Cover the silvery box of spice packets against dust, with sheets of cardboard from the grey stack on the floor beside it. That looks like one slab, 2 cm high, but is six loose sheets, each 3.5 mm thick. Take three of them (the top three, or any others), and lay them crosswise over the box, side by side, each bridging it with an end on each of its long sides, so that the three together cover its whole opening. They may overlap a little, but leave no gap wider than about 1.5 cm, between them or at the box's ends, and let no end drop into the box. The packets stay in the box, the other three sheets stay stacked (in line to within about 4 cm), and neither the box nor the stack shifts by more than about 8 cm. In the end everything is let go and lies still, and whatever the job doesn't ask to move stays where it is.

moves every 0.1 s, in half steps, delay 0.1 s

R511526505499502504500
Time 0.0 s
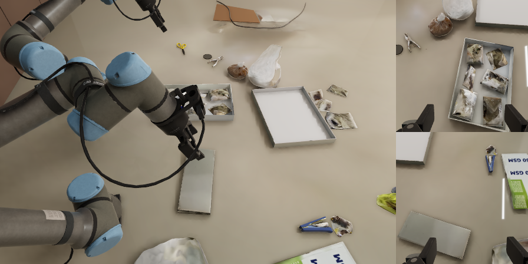C548 R505638359547588508520498402088 L465639538547588509520499402087

R533596517500508515500
R555698526499516529500
R550788521499524543500
R527706509498518531500
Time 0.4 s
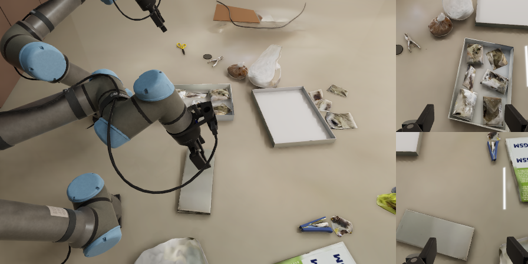C548 R511661362538592505514500401088 L465639538547588509520499402087

R496726491500520533500
R465750477499524537500
R463724476498520532500
R441682471499520529500
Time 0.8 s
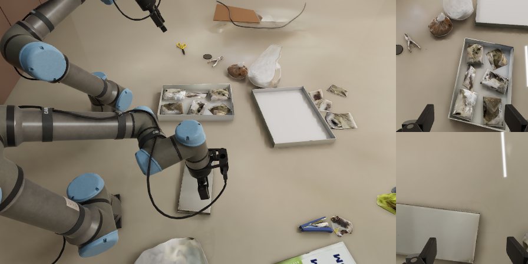C548 R510706360516599501500501400088 L465639538547588509520499402087

R432654468500518525500
R424656466499520529500
R463566484499508512500
R491516496
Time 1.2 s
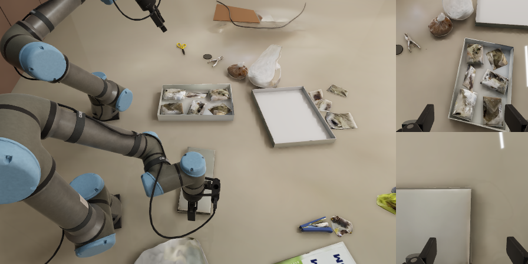C548 R499732355500600500490500401088 L465639538547588509520499402087

hold
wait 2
L504504499
L520512495497502503500
L544526488492506506500
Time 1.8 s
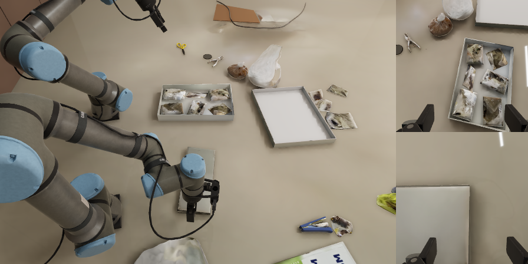C548 R499733355500600500489500401088 L466639537547588508520499402087

L569544478487508511500
L590560463486510513500
L610580441487512517500
L622598415489514520500
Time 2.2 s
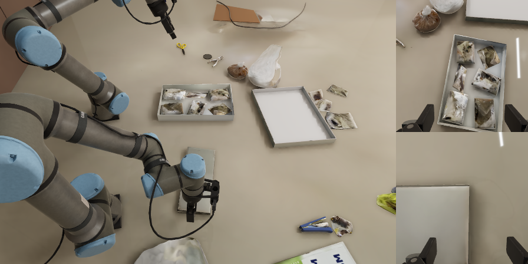C548 R498733355500600500489500401088 L478648532541591499515493401087

L632620385490516524500
L630638353492516525500
L619654324496516526500
L598666300499516527500
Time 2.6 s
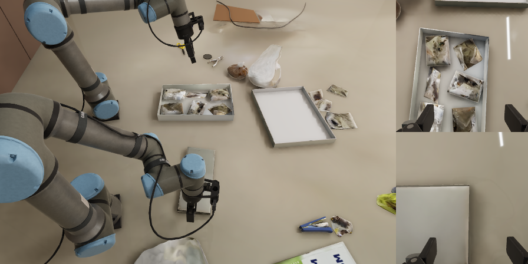C548 R498733355500600500489500401088 L501670510526596490506488401087

L574676281504516526500
L545680272509516523500
L515676275512516519500
L491664291512514517500
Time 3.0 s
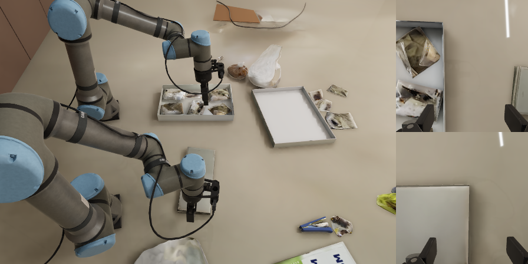C548 R498733355500600500489500401088 L514702471510599491498492400087

L474648316511512513500
L464624349510510509500
L465594386509508506500
L476558432505506503500
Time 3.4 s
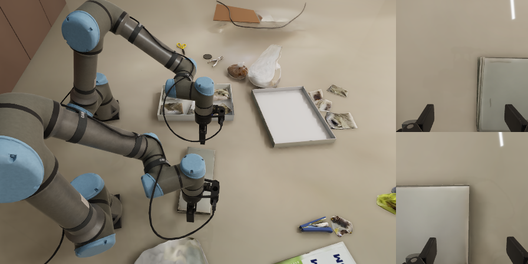C548 R498733355500600500489500401088 L509728439501600498491498400087

L491526471
L500506494
hold
hold
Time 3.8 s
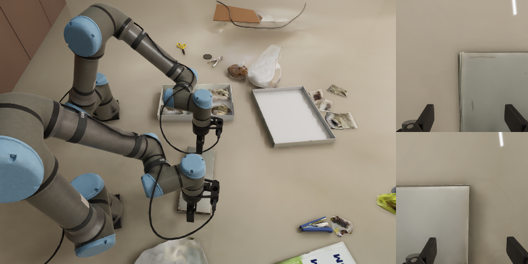C548 R498733355500600500489500401088 L507733433501600500489500401087

hold
R500502502500500500460 L500502500500500500460
R500502502500500500460 L502504500500500500460
R501504504500500500460 L501504502500500500460
R501504504500500500462 L501504502500500500463
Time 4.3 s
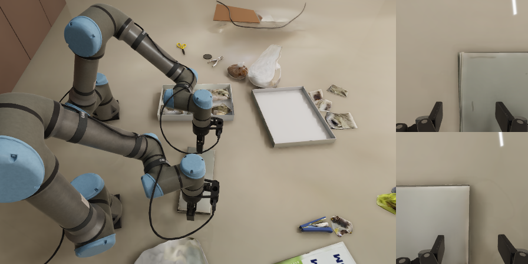C548 R498734355500600500489500401063 L507734433500600500489500401061

R503504505500500500477 L501504502500500500479
R501504504500500500488 L501504502500500500487
R501504504 L501506504
R503504505 L503504505
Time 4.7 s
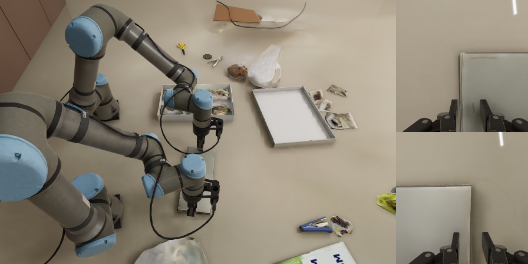C548 R499734355500600500489500401032 L507735433500600500489500401031

R501504504 L503504505
R501504504 L501504502
R501504504 L503504503
R501504504 L501504502
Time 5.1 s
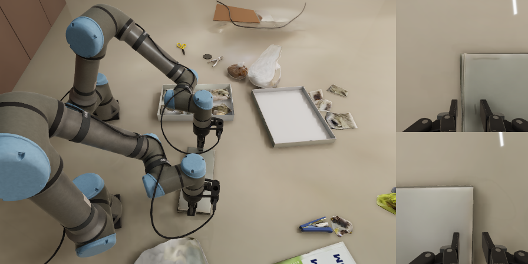C548 R499735356500600500489500401032 L507735433500600500489500401031

R501506504 L501506502
R501506502 L501506502
R500506500 L501506502
R500506500 L500506502
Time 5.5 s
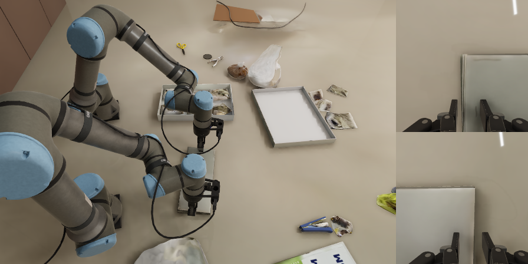C548 R499736356500600500489500401032 L508736434500600500489500401031

R500506500 L500506500
R500506500 L500506500
R500506500 L500506500
R500506500 L500506500
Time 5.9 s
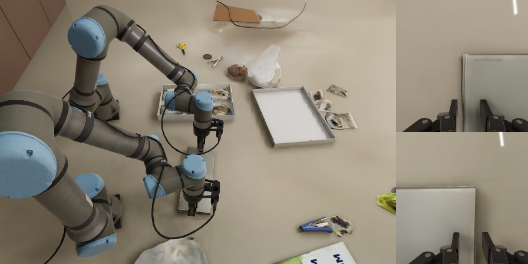C548 R499737356500600500489500401032 L508737434500600500489500401031

R500506500 L500506500
R500506500 L500506500
R498506500 L500506500
R500500500 L500500500
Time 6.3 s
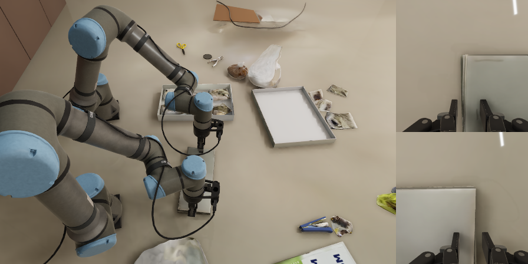C548 R499738356500600500489500401032 L508738434501600500489500401031

R500500500
hold
L500496500
hold
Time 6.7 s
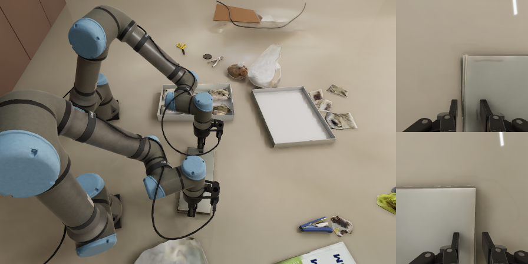C548 R499738356500600500489499401032 L508738434501600500489500401031

hold
R502500500 L500498500
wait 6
R500504500 L500502500
R500504500 L500504500
R498506500 L500506500
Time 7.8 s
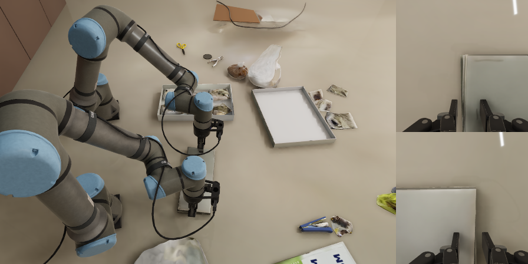C548 R499739357500600500489500401032 L508738434501600500489500401031

R500500500 L500500500
hold
R500498500
hold
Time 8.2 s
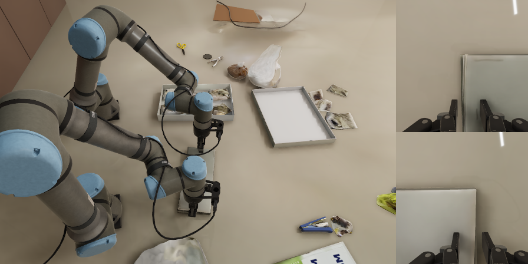C548 R500739357500600500489500401032 L508738434500600500489500401031

L502500500
L502502500
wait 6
R498502500
R498504500
R498506500
R500500500
hold
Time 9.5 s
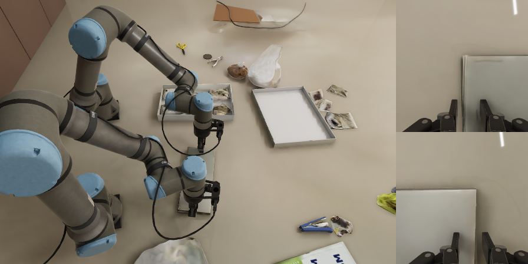C548 R500739357500600500489500401032 L508738434500600500489500401032

hold
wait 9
R498496500 L498492500
R496490499 L496486499
R496490501 L496486499
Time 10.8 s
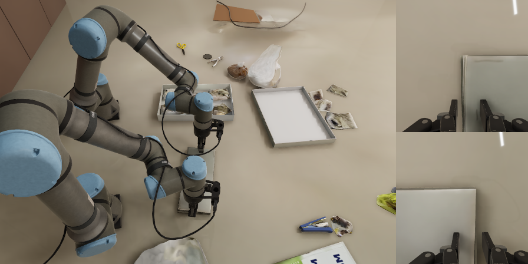C548 R499738356500600500489500401032 L508738434500600500489500401032

R498494501 L500490500
L500496500
hold
hold
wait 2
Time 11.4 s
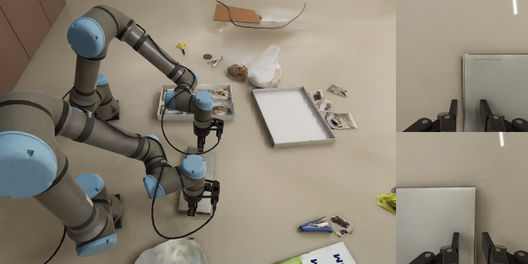C548 R499737357500600500489500401032 L508736434500600500489500401032

R500500500500502500468 L500500500500500500468
R500500500500502500468 L498500500500500500468
R500500500500500500470 L498500500500500500470
R500500500500500500486 L500500500500500500486
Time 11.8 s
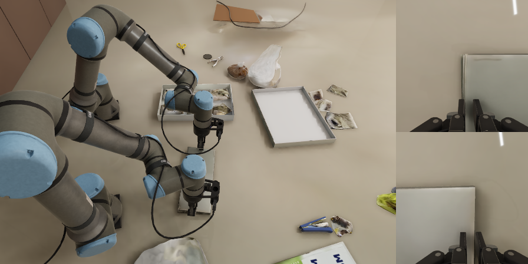C548 R499737357500600500489500401012 L507736434500600500489500401011

R500500500500500500492 L500500500500500500491
R500500500500500500492 L500500500500500500491
R500500500500500500492 L500500500500500500491
hold
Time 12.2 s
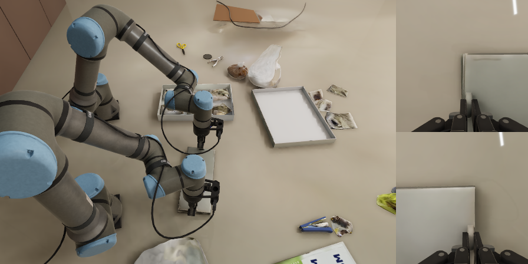C548 R499737357500600500489500401009 L507736434500600500489500401009

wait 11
R500484500 L500484500
R500468500 L500468500
R501446502 L503446503
R502438507 L504438507
R508432525 L508430525
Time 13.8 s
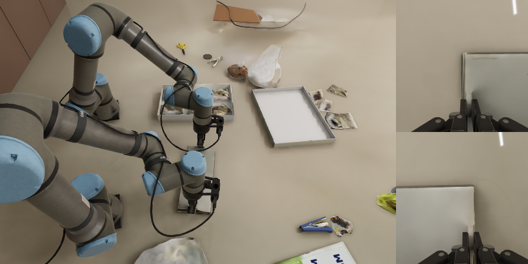C548 R499731357500600500489500401009 L507730434500600500489500401009

R511434540 L511432540
R515442553 L515440553
R515450555 L516448558
R511472538 L511470538
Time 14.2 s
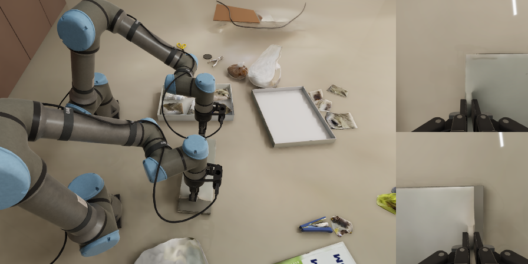C548 R501720364500600500489500401009 L509719441500600500489500401009

R504486517 L506486518
hold
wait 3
R503500511 L503500511
R507500522 L506500524
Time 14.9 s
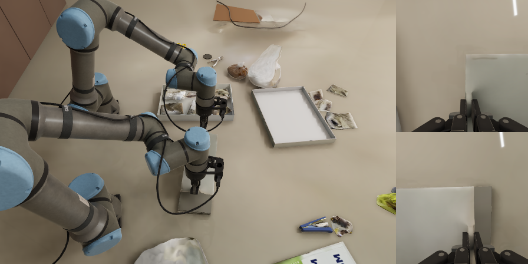C548 R502717368500600500489500401009 L510716445500600500489500401009

R511502532 L506500533
R511502532 L506500533
R509502531 L504500532
R509500531 L506500533
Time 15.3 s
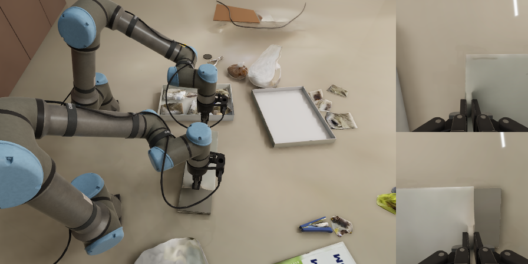C548 R503717373500600500489500401009 L512716450500600500489500401009

R509500531500498500492 L504500532500498500491
R507500522 L503500521
R507502522 L503500521
R508502525 L506500524
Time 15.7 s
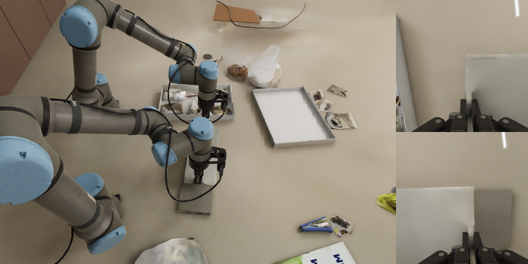C548 R505717378500600500490500401009 L512716455500600500490500401009

R511502532 L506500533
R509500531 L506500533
R509500531 L504500532
R509500531 L506500533
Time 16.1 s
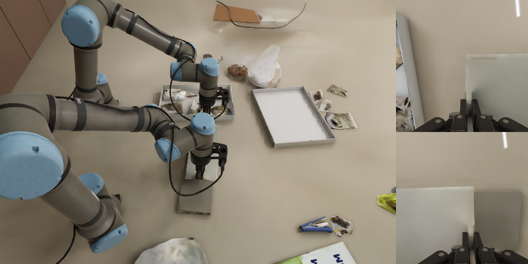C548 R506717383500600500490500401009 L514716460500600499490500401009

R511502532500498500492 L506500533500498500491
R507502520 L503500521
R507502522 L503500521
R506502524 L504500524
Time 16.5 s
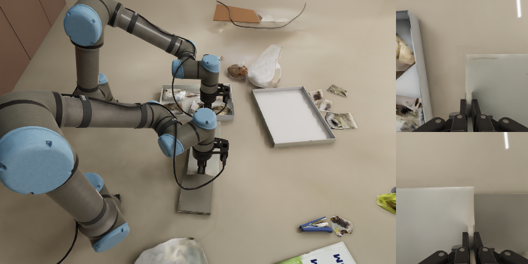C548 R508717388500600500490500400009 L515716465500600499491500400009

R508502533 L506500533
R509502531 L506502533
R509500531 L504502532
R511500532 L506500533
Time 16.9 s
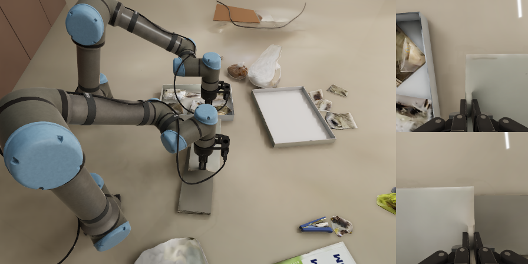C548 R509717393500600500491500400009 L516716470501600499491500400009

R511502532500498500492 L504500532500498500491
R507502520 L503500521
R507502520 L503500521
R506500524 L504500524
